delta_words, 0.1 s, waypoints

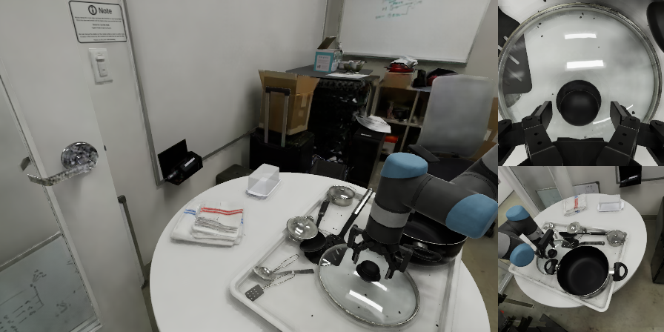R 320 536 481, 0 100 0, 79 0 -61, 68. Camera 604, 1 47 88, 100 -2 0

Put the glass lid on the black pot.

R left 2 down 1 away 2 tipaway 0 close 1
